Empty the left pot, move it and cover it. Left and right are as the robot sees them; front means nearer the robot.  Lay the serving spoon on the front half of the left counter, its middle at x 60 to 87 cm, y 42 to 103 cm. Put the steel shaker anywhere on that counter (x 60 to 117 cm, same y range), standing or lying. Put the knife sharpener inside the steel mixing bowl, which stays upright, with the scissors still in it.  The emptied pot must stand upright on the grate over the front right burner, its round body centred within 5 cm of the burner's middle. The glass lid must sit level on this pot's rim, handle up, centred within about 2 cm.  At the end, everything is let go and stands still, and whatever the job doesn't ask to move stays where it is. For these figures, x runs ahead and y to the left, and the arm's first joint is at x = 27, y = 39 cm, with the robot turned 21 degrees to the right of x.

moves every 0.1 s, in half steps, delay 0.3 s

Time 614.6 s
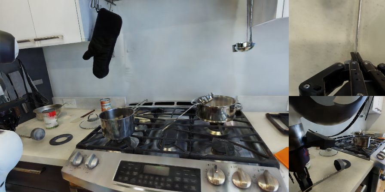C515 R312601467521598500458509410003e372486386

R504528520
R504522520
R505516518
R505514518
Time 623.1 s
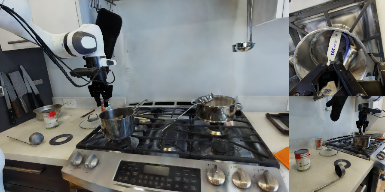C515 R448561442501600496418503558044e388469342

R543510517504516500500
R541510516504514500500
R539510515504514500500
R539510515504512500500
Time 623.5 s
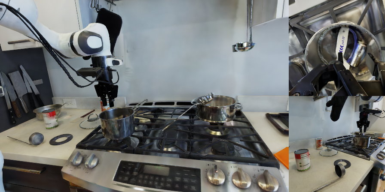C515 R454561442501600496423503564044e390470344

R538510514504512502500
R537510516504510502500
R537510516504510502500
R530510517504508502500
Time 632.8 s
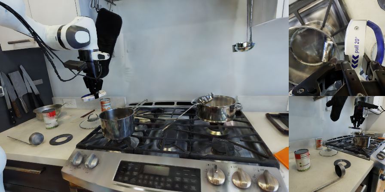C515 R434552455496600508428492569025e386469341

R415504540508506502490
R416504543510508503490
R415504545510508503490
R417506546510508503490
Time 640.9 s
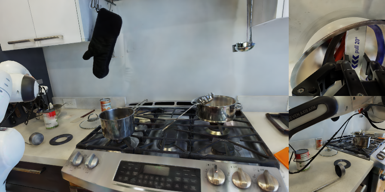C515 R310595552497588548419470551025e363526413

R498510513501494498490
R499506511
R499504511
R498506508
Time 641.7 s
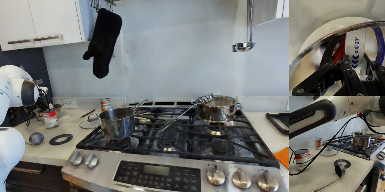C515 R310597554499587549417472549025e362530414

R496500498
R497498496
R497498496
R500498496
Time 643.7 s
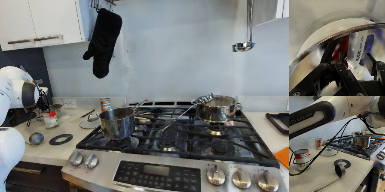C515 R310598554498588548417472548040e362531414

hold
hold
hold
hold
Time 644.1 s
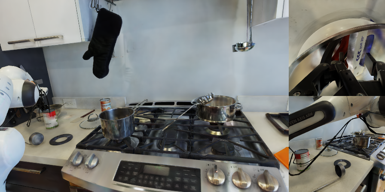C515 R310598554498588548417471548040e362530414

R504458487500502509540
R511418470502506519540
R520386452499508524537
R528370434498510526528
R537384420496512522518
R541408413493514519509
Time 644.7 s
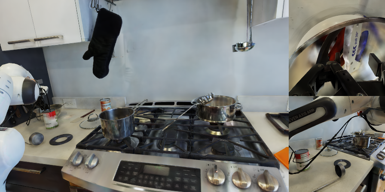C515 R310590554492586551420464548062e365523412

R550438409490518515500
R556456410490520515500
R564470411488522514500
R570478414489524513500
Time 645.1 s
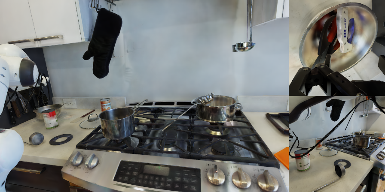C515 R314574547486585551427456552080e372507406

R573482416488526512500
R571482415489526513500
R570482417489528513500
R570480418489528513500
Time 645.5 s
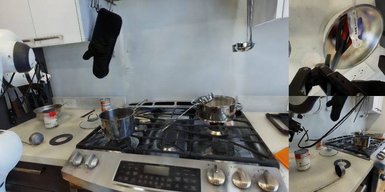C515 R323569536485587548436455562080e377494397

R569478420492528512500
R567476424492526512500
R569476425494526513500
R568476427493526514500
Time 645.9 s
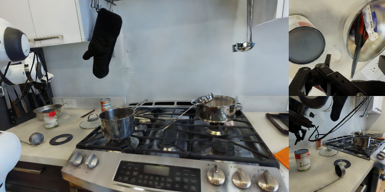C515 R336568524486589544449456574080e381484386

R567474428495528515500
R566474430496528513500
R565472432497528514500
R565472432497528514500
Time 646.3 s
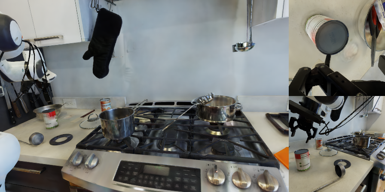C515 R347566514486590541462457582080e384478375

R566470435497526514500
R566470435499526515500
R567468437499526515500
R566470439500526513500
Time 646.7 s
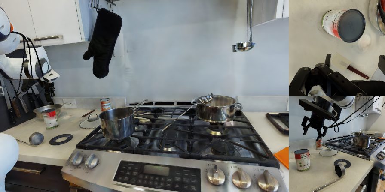C515 R356565504486590541475457587080e385474366

R567470442498524513500
R567470442498524513500
R568470444497524514500
R568472444496524516500
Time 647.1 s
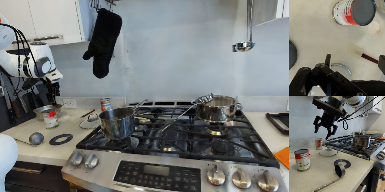C515 R369563493485590541493458590080e385471353

R569472447494524517500
R568472449494524517500
R569472452494524517500
R570472454494524517500
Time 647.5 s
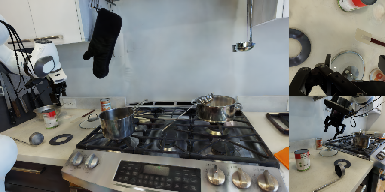C515 R380562485485590542507459591080e385470345

R571474457494526517500
R571474460493526519500
R571474464495526520500
R572474467494526521500
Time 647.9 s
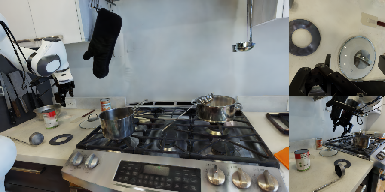C515 R394561476484590541525463590080e385470337

R575476470494526521500
R576476473494528521500
R577478476494528521500
R578478478494528521500
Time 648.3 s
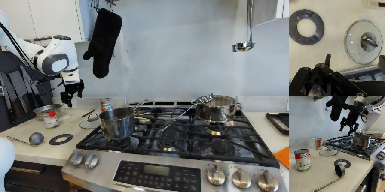C515 R405561470482590541539468587080e385470333

R579480481496526522500
R581480485495526524500
R584480488495526524500
R588480494495526524500
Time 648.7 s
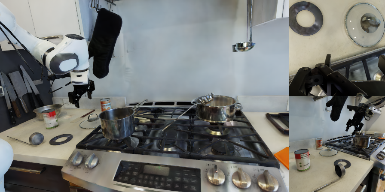C515 R420562463479589541556476579080e386470331

R591480501496526525500
R595482507496526525500
R593484511496524525500
R585486513496522522500
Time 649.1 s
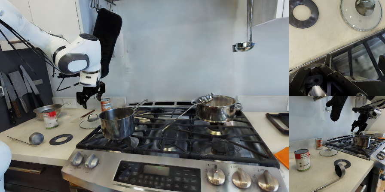C515 R431562457476587543568483572080e387470331

R574484517497518519500
R551484523498510513500
R544482524499508511500
R539480524499506511500
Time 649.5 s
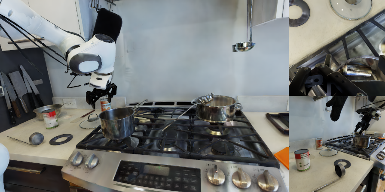C515 R444563453472585546579493561080e390470334

R540480522499506511500
R540480522500506509500
R538480523498504508500
R534480521498504508500
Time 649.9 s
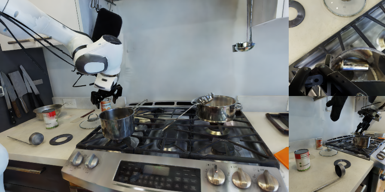C515 R448564453471583547582496557080e391470337

R533480523498504508500
R534480521499504506500
R529480523499502506500
R523480525
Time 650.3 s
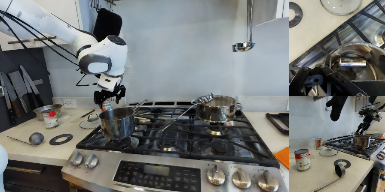C515 R451564452470583548584499554080e392470338

R519480525
R516480526
R516480526
R516480526
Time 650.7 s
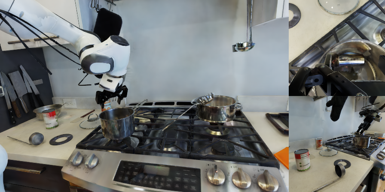C515 R453564452470582548585500553080e393470339

R519480525
R519480521
R515484514
R507488508
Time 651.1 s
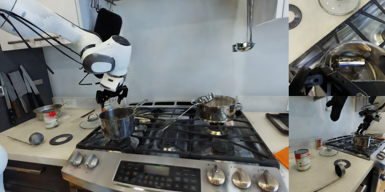C515 R453564453468582547585502553080e394470341

R502492501
R498496499
R497498496
R497500496
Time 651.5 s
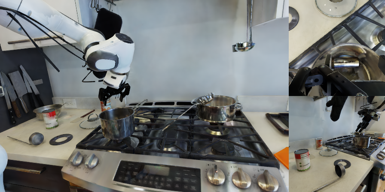C515 R455562455468582548585502553080e395470343

R496500496
R496500496
R496500496
R496500496
R496500496
R496500496
R497498496
R497498496
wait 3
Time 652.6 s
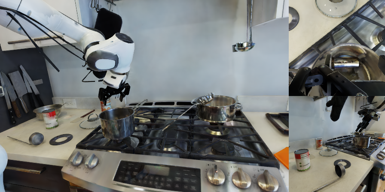C515 R455562455468582548585502553080e395470343

hold
hold
hold
R501528503499502497500
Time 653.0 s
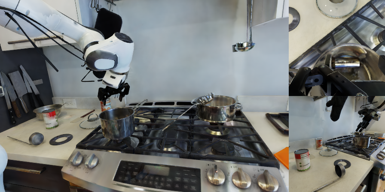C515 R455561455468582548585502553080e395470342

R496556503497504496500
R496580503497504496500
R496594507
R498600513
R502602514
R504596515
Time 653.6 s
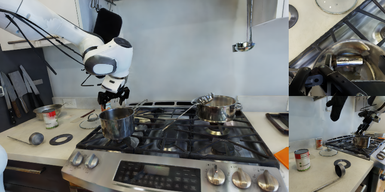C515 R454567453469582548586502551080e395470343

R505586516501498494500
R506572514501498494500
R504550513501496494500
R504540513500496496500
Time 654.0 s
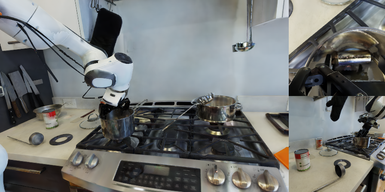C515 R454581453470582548586503550080e397470348

R502534514500496496500
R502534514
R502534514503496495500
R502534514502496496500
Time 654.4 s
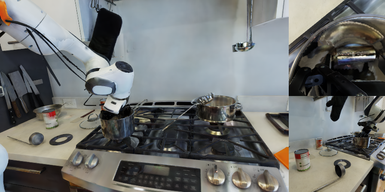C515 R454588453470583547587503550080e399471352

R503534513500496496500
R503534513500496496500
R503532513500496496500
R503524513500496496500
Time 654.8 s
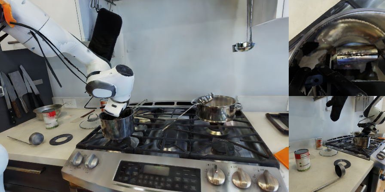C515 R454591453470583548587502550080e400472354

R501518512500496496500
R503514513501496494500
R502512514501496494500
R500512513501496494500
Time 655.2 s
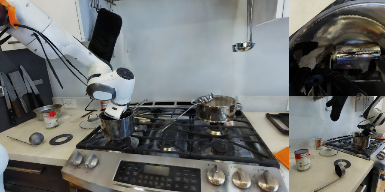C515 R454594453470583547587503550080e401472356

R501512512
R501508507
R502504505
R503500504
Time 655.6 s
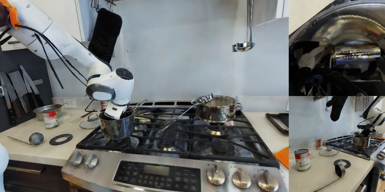C515 R454594454471583548586501551080e401472356

R503498504
R503496504
R501496503
hold
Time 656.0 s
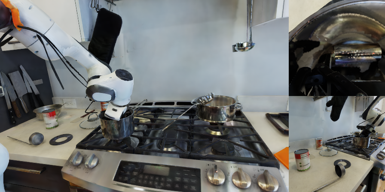C515 R454596455472583547586500552080e401473357

hold
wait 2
R500500500501500503460
R500500500501500503460
R501500498499500502460
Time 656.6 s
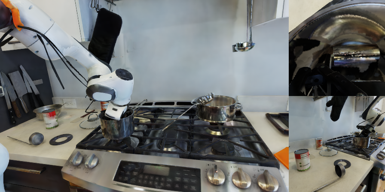C515 R454595455472583547586500552080e401473357

R499500497499500502460
R499500497499500502460
R499500497499500502460
R499500497499500502460
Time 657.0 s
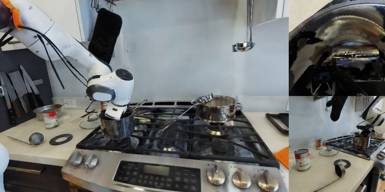C515 R454595455472583548586500551062e401473357

hold
hold
hold
hold
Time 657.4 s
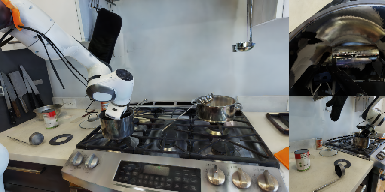C515 R454595455471583548586500551062e401473358

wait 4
R501458498
R501416498
R500374500
R496344498
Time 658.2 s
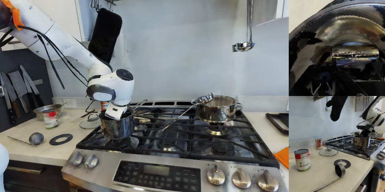C515 R454595455471583547586501551062e401473357

R492332494
R489334490
R471354486501496498490
R456374485499492497490
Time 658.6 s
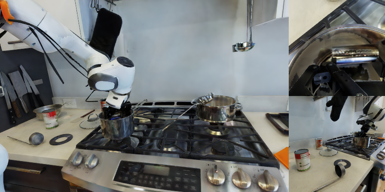C515 R456578456470583546586502551062e398471350

R431414481496486496490
R416448480495480493490
R403478479493478492490
R400498477493476492490
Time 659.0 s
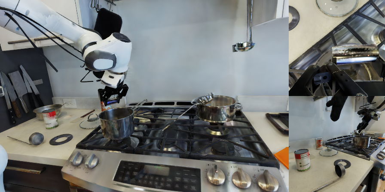C515 R452559454469583545584502554062e393470341

R395510472493476492490
R395512472496476491490
R395514472496476491490
R395516472498476490490
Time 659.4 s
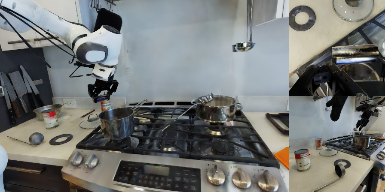C515 R441557453466586539578502563062e390470336

R398522472498476490490
R401528471498478490490
R407538472501478489490
R414546475501480489490
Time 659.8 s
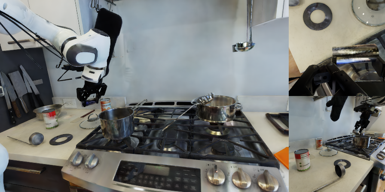C515 R426561450464588530569503572062e386470332

R424556478504480488490
R431562481504482487490
R439570483506484487490
R445574486507484490490
